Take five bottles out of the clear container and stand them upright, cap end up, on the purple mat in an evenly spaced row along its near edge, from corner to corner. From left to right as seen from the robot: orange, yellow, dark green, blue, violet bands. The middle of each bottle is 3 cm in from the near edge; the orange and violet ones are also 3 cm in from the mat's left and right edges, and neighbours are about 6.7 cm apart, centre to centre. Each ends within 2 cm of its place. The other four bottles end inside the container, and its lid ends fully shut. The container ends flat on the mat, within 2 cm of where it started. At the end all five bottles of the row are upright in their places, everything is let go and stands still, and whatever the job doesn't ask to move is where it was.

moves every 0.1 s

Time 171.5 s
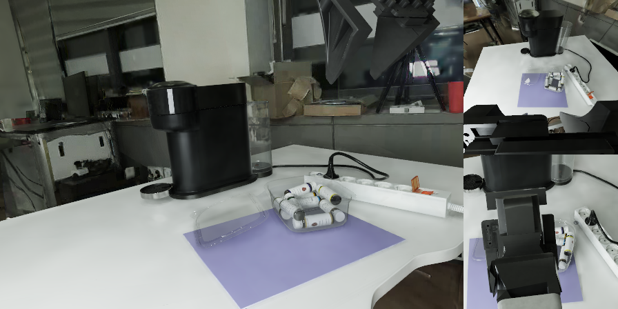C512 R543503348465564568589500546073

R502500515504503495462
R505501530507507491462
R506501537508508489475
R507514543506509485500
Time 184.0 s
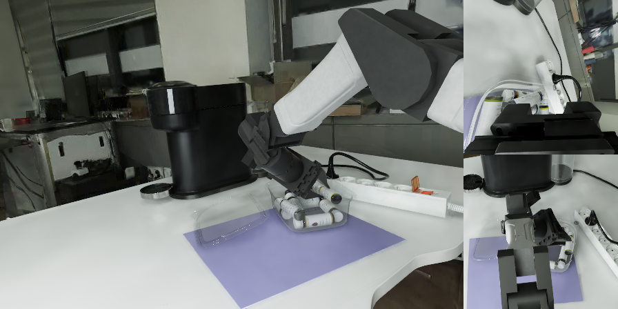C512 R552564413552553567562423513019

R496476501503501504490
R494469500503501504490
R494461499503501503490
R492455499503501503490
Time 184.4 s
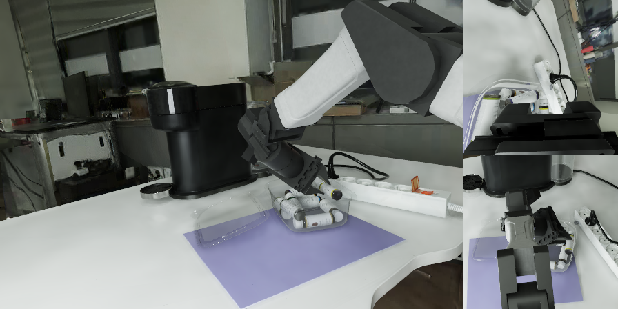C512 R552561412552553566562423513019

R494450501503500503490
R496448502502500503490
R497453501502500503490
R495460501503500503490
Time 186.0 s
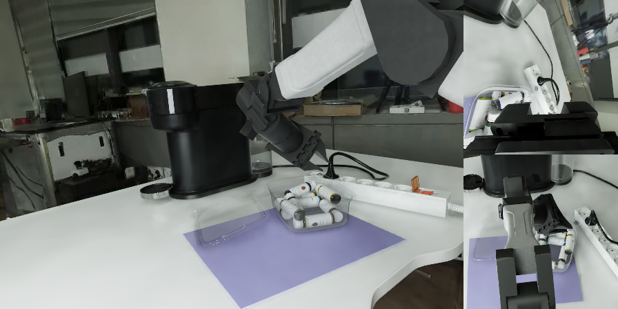C512 R552549413552553567563423511019

R502465495512493502516
R499471501511494503500
R496487505507496502500
R496505503501497501500
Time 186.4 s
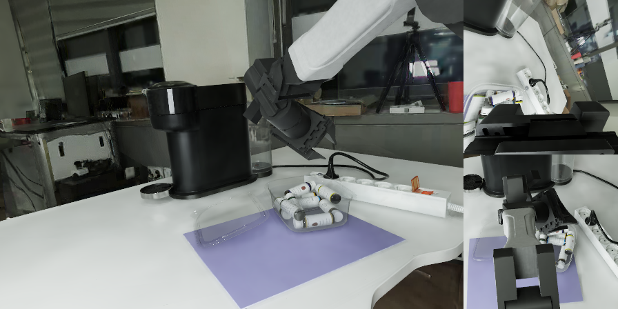C512 R554540410548546574564423506035

R497515500497497499500
R498517498495498498500
R498519497495498498500
R499521497494498498500
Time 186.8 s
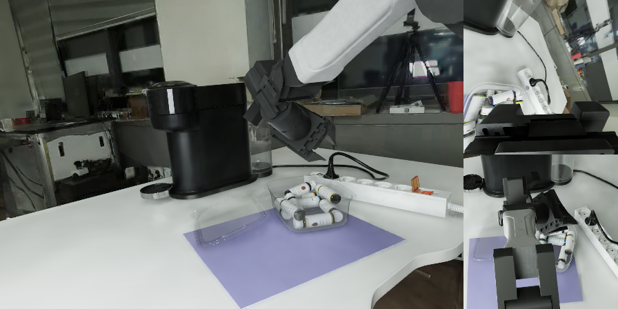C512 R554540410548546575564423506035

R499524496493498497500
R499525496493498497500
R499526496492498497500
R499526496492498497500
R499526496492498497500
R499526496492498497500
R499526496492498497500
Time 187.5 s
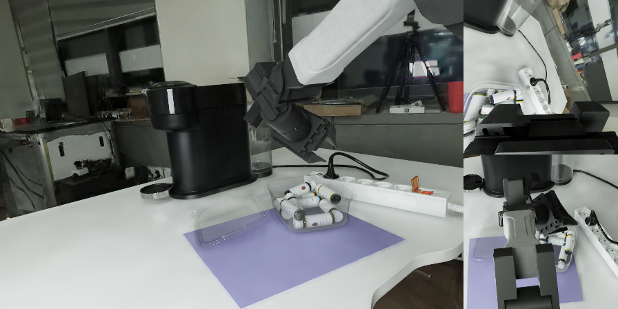C512 R554542410548547574563423508035

R499524496493498497500
R499517496495499498500
R499506498
hold
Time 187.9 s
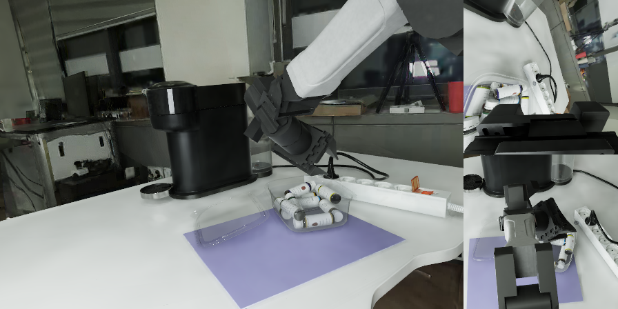C512 R555548409549550572561422513035

R500497501
R500497501
R500497501
R500497501
R500497501
R500497501
R499497501
R499497501
R500497501
R500497501
R500498501
R499497501
R500498501
R500498501
R500498501
R499498501
R499498501
R498498503502500501500
R497498506503500502500
R496498509504500503500
R495499510505500503500
R494504510504499503500
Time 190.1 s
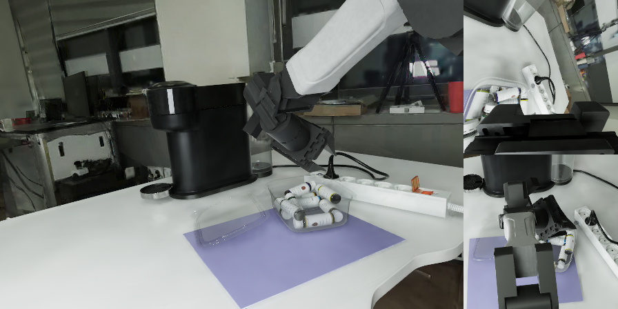C512 R554546410548549573562422511035

R494510508503499502500
R495512508
R494515508
R495517508501499502500
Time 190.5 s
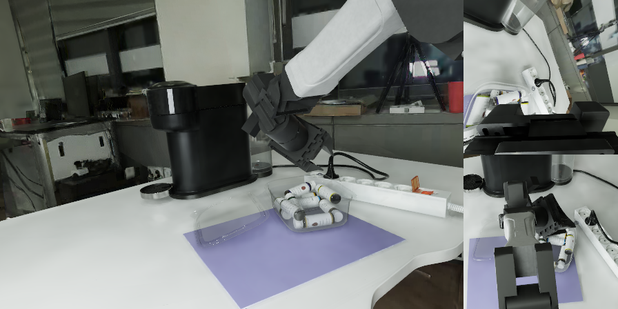C512 R553547412547548574563423509035

R496516506
R496516506
R495517506499499500500
R495517506
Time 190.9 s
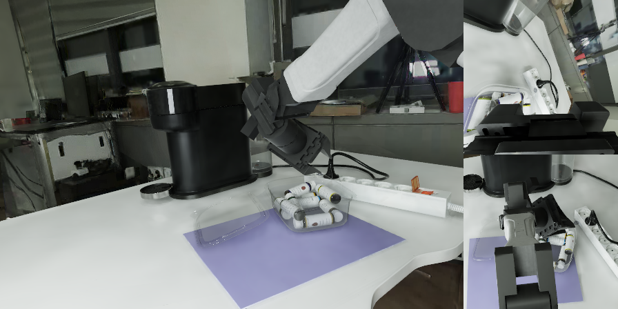C512 R552548413547547575564423509035

R496517506
R497516506499500500500
R496515507
R497517504
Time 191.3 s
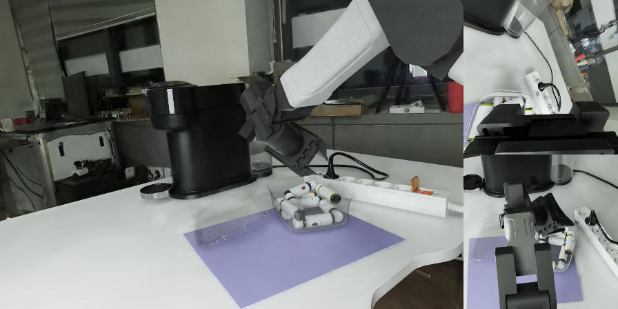C512 R551550416547547575564424508035

R499520500
R501522497
R501522497
R501523497
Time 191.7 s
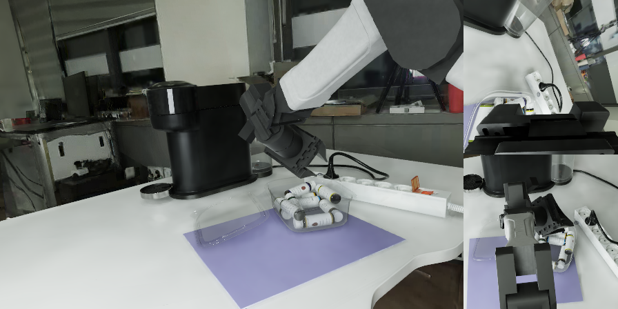C512 R551550416547547575564424508035

R501526497
R501527497
R501529496
R501530496497500499500
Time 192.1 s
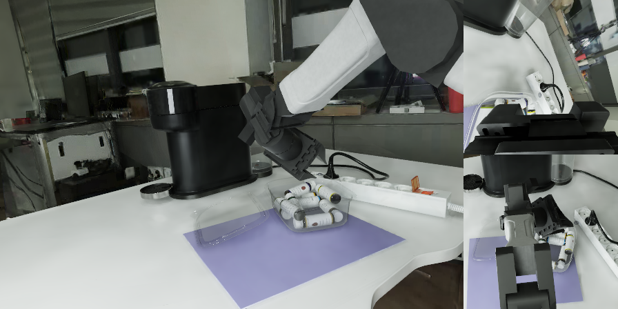C512 R551552416547546575564424507035

R502529495497500499500
R502529495
R502529495
R502527496
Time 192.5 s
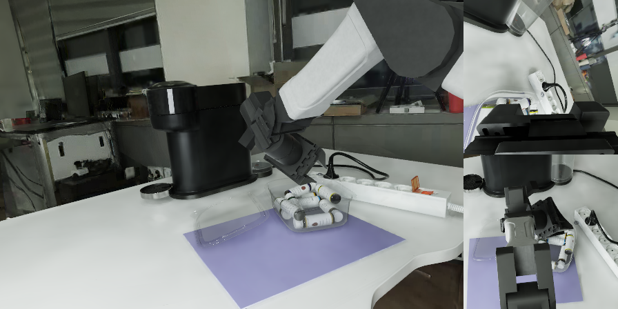C512 R551555416547547575564424507035

R502528496
R502529495
R502529495497500499500
R503529493496500499500
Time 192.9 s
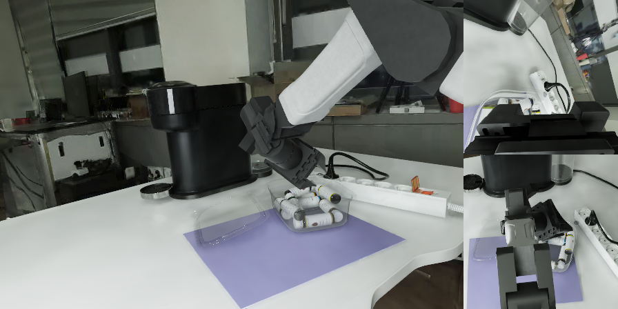C512 R551557417547547575564424507035

R503529492495500498500
R503529491495499498500
R504530491495500498500
R504531491495500498500
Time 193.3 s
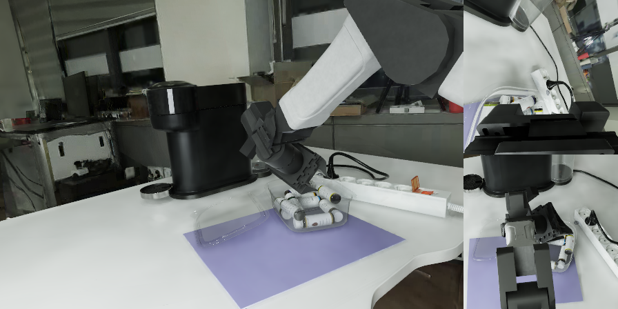C512 R551559416547547574564423509035

R503529492495500498500
R503529492495500498500
R504529492495500498500
R504527492495500498500
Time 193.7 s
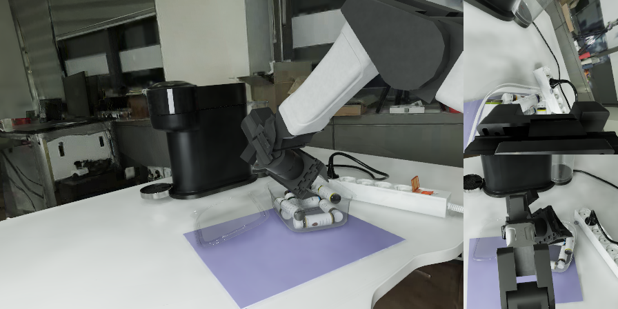C512 R551562415547548574563423510035

R504527492495500498500
R503528491495500498500
R504528491495500498500
R504531490494500498500
R505534490494500498500
R505535489493500497500
R500500500500500500500
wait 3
R504511498498500499500
R508520496496500498500
R509526495495500498493
R511531494494500497493
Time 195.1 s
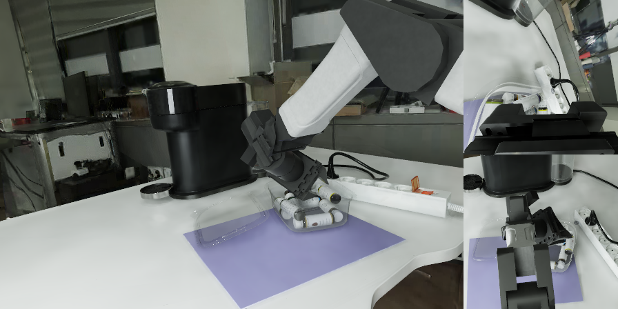C512 R552563415548549573562423511028

R512536493493500497494
R513538492493500497500
R512540491492500497500
R512542490492500497500
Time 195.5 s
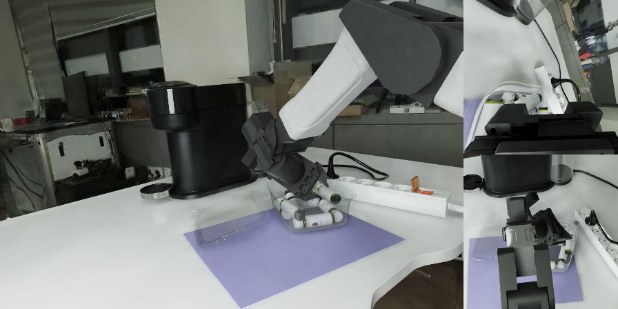C512 R552564415548548573562422511026

R512542490492500497484
R512543490492500498484
R512540490492500498489
R512539490492500498491
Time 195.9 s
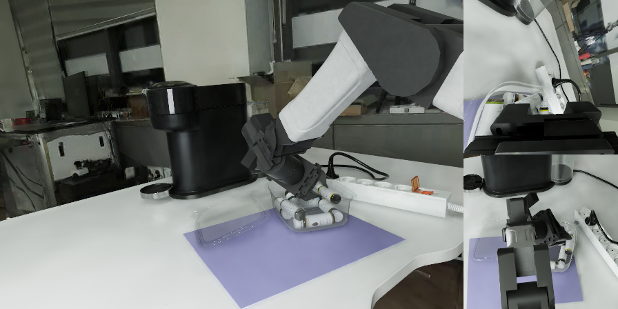C512 R552564415548548573561422511019

R509524493495500499491
R506510496498500501491
R503496499501500502490
R500482503504501504490
R498475502504501504490
R495468502505501504490
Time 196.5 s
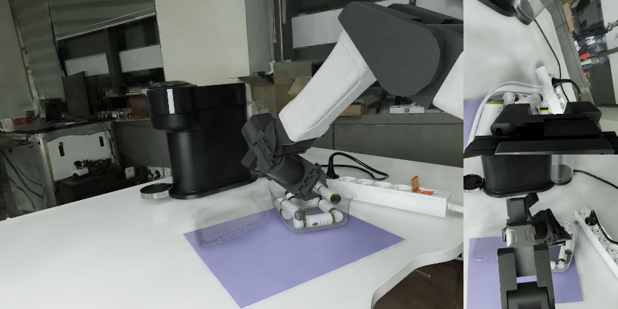C512 R552564415548548573561422511019

R494459500504501504490
R494450500504500503490
R497443502505500503490
R499440503505500503490
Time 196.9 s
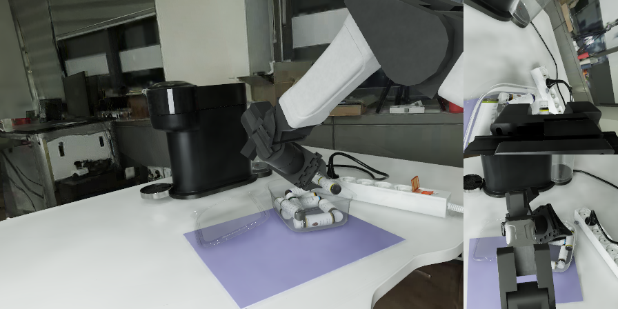C512 R552559415548548573562422511019

R499446504505500503490
R498454503504500503490
R500470500
R501481497500500501490
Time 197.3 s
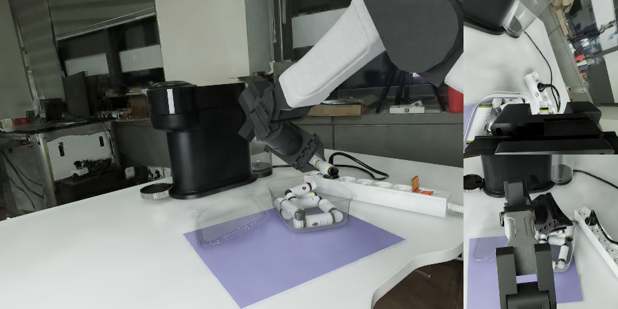C512 R551549416548547575563423508019

R502488496
R502491495499500500490
R502492496499500500490
R502493496
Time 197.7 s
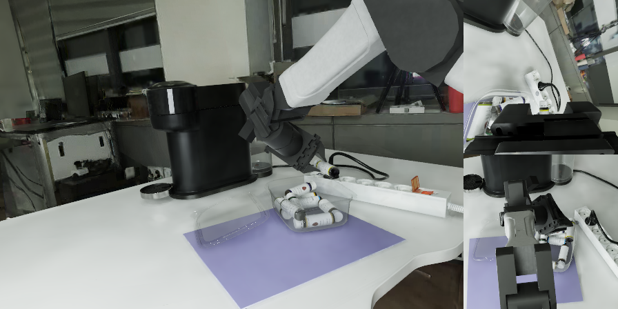C512 R551550416548547574563423509019

R502492496
R501492497
R501492497
R501492497
R501492497
R501492497
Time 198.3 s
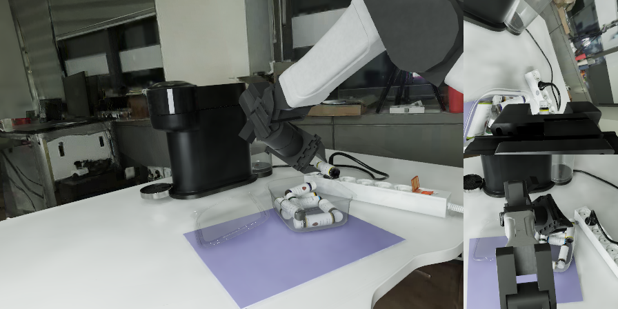C512 R552550415548548573562422510019

R501492498
R500492499
R500494500
R500498499
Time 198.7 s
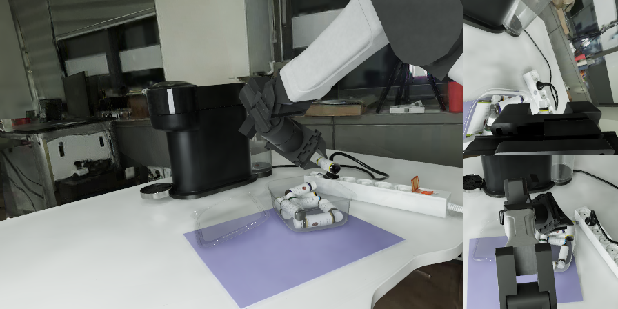C512 R552547415548548574563423510019

hold
R500503499
hold
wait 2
R495491493505505505490
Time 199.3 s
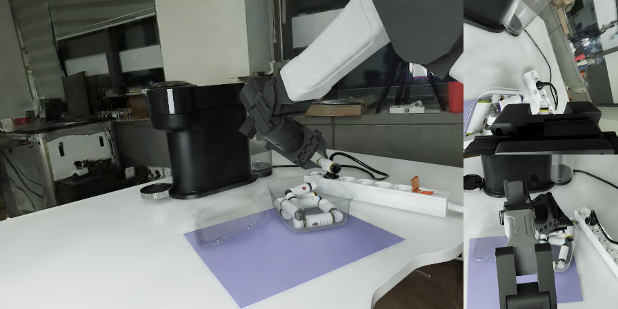C512 R552547415548548574563423510019

R489481485509511509490
R485479475511516513490
R480478468513519515490
R479485462512522515490
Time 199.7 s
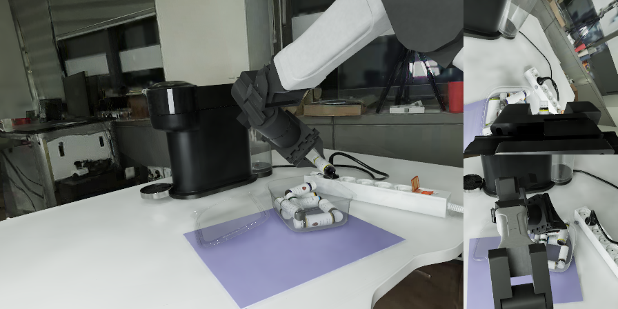C512 R548545409550550571571430499019

R481492459511524515490
R484500458509524514490
R486506457507524514490
R492505468505519510490
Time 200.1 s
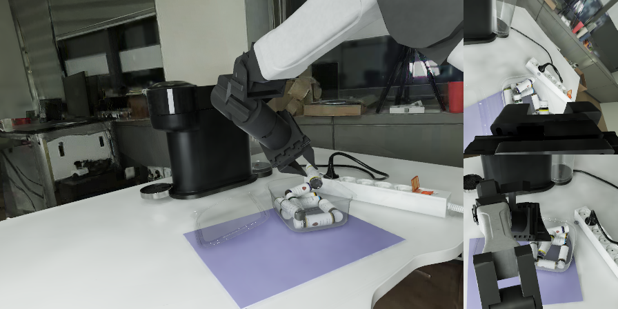C512 R540546395555555563580445478019

R490499469507519511490
R488495469508520512490
R485495462509522514490
R481494457509522515490
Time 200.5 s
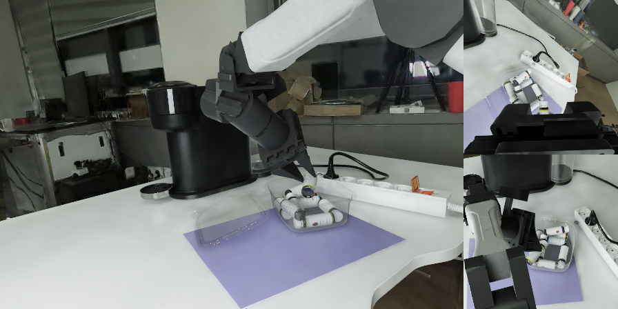C512 R537546385559559555580456460019

R480497455508523516490
R480497455508523517490
R481498456508524517490
R480499457508524518490
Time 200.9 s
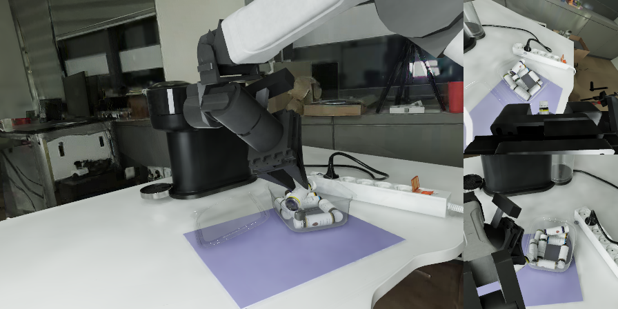C512 R530546372560564547576472441019

R479505461508523518490
R476510466509522519490
R477520472509522519490
R479529477508522519490
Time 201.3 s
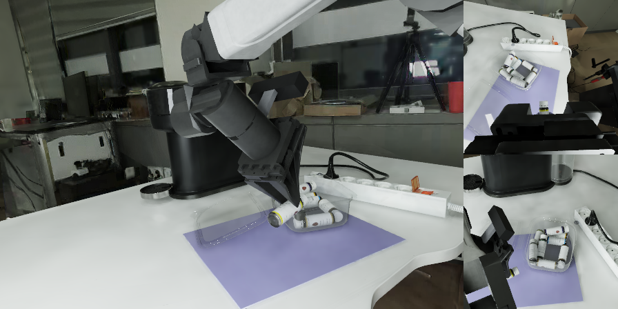C512 R525549361559571540565488425019

R484537483507520516490
R485543489506518514490
R485541493506514513490
R487541496505512511490
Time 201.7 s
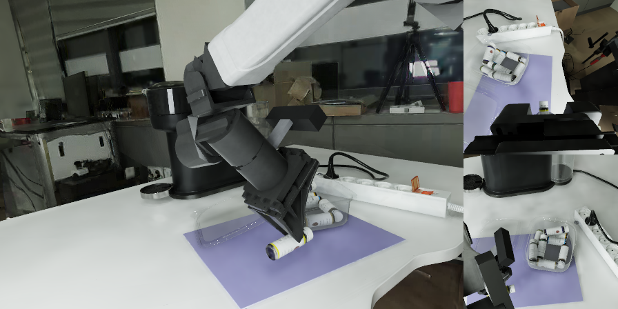C512 R524559356558575532553495416019

R489543496504510508490
R492538499503506505490
R495538500501503502490
R497536499
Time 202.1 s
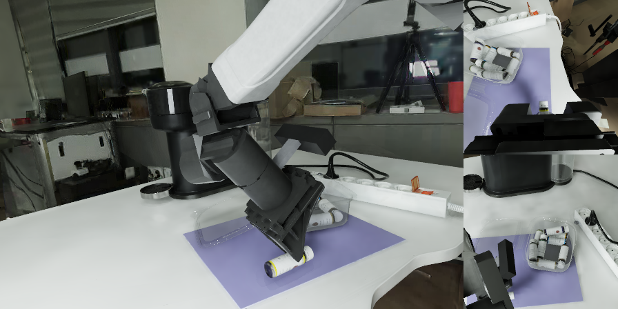C512 R523566354556577530547501412019

R499536498498501498490
R502531495496500497490
R505526492494500495490
R502515495496499497490
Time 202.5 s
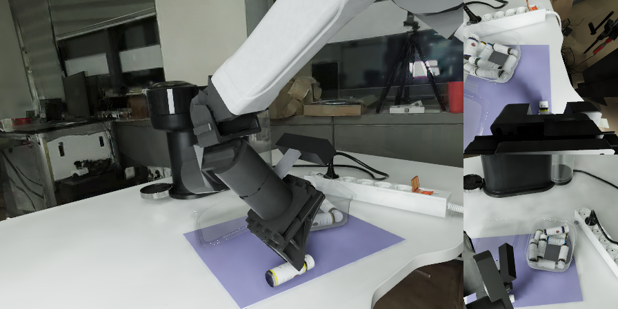C512 R524569354556577529546500411019

R499508498499499499490
R499508499499499499523
R499508499499499499524
R499508499499499499519
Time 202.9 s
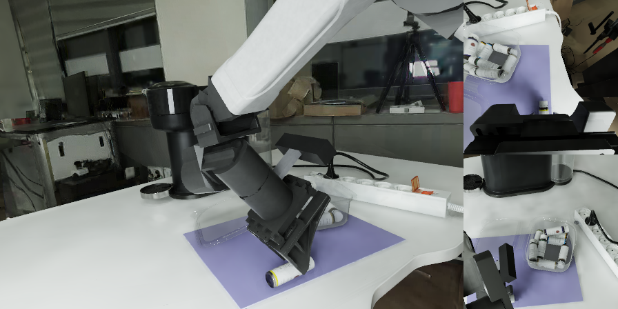C512 R524569354557577529546500411043

R499508499
R499508499
R499508499
R499508499
R499508499
R491503502498499507500
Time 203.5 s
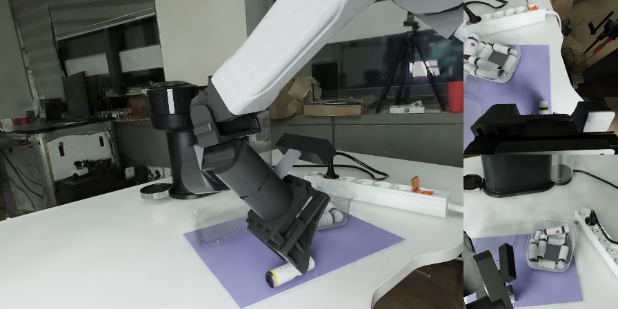C512 R523569354556577529547500411042

R484499504496498516500
R484498504493498522500
R484492504492497525500
R487485508492498527500
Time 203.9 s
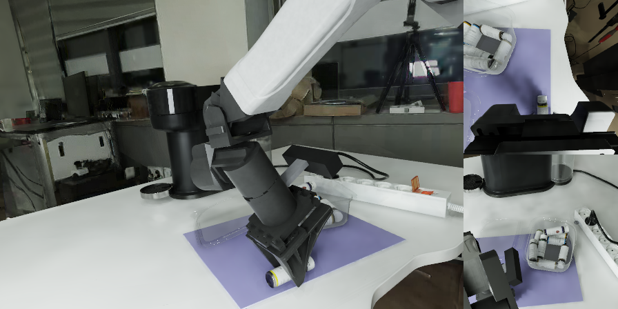C512 R521572352544587522548498412042

R487484509492498528500
R487486507491497528500
R487488504491497528500
R489494502490497526500
